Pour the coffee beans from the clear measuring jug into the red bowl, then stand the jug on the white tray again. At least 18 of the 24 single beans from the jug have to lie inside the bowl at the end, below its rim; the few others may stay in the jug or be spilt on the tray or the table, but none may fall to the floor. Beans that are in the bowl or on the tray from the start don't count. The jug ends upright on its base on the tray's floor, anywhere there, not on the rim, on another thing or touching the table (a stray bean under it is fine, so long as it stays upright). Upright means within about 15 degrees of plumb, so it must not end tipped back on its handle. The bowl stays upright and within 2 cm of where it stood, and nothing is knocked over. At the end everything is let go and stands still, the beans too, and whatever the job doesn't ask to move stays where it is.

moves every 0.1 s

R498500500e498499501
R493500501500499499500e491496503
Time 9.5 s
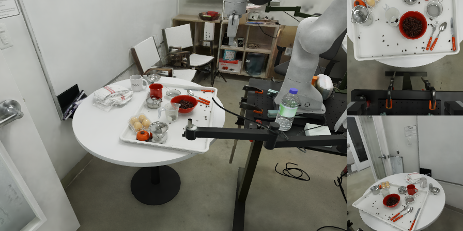C536 R569582509503600499529500596079e677492477

R485500503500497499500e481492507
R474501504500494498500e467487512
R461504506500492496500e450483517
R450509507500489495500e433480523
R439516508500487493500e417480527
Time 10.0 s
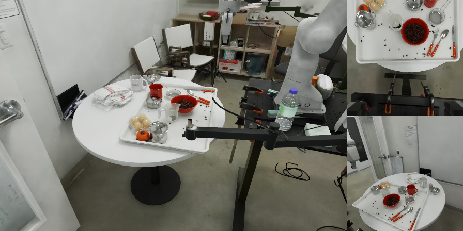C536 R561580510502600499523500597079e668489480

R430525509501486492500e404484529
R423533510501485491500e394491530
R419543510501484491500e387500529
R416553509501483490500e383511527
R416563508501482490500e382522525
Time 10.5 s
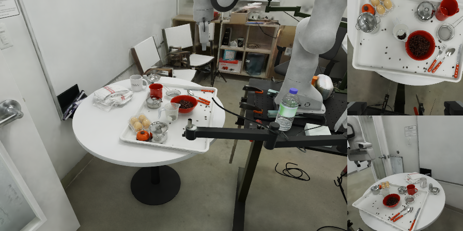C536 R536591512509600501506498600079e636487488

R417572506501482491500e383534521
R420580503501482491500e387545517
R426587501501482491500e394554513
R434591501502482492500e402562509
R442594500502482492500e412568505
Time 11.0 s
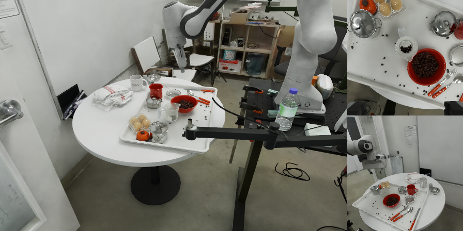C536 R511619512518598503485499599079e601502494

R450593499502483493500e423570502
R458590498502484494500e433571499
R465584498502485495500e444568497
R473575498503487495500e455563495
R479564499503488496500e465555494
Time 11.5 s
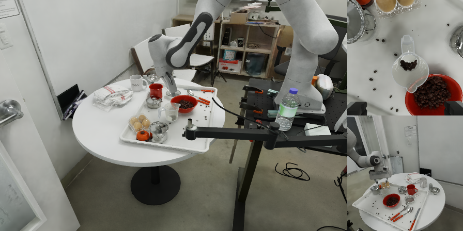C536 R500650509524597506469501595079e579523495

R484550500503490497500e474545494
R488534502502492498500e483532495
R491519503502494499500e490520496
R493508504502496500500
R495503504502497500500
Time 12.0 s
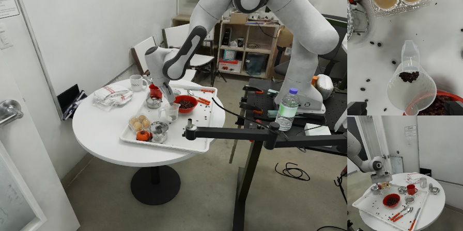C536 R497660508526596508464502593079e574533495

R497502504502497500500
R498503504502497499500
R499503504502497499500
R499503503502497499500
R499504502
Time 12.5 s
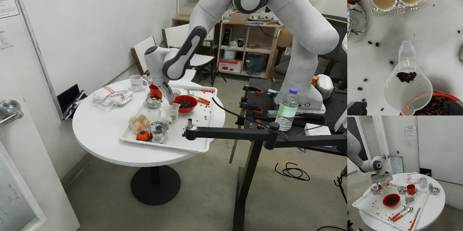C536 R496660509525596510462501593079e573533494

R500503500
R500502500
hold
hold
hold
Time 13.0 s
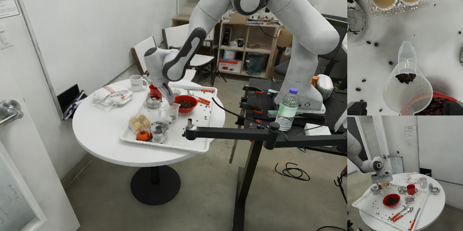C536 R496661509525596511461500592079e573534494

hold
hold
hold
R489508496500500500472
R477516492500500500472
R475518492500500500486
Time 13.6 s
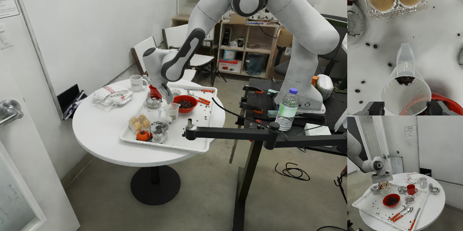C536 R493661509526596511461500592045e572536494

R477527491500500500508
R482532493
R486532494
R488528495
R491519496
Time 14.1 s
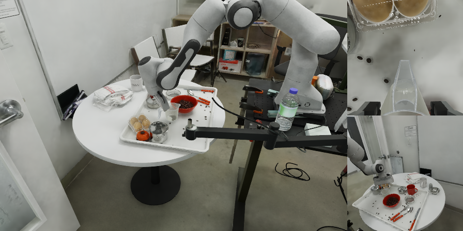C536 R488671507526596512460500592051e568547493

R493514497
R495511497
R496510497
R497511497
R498512497
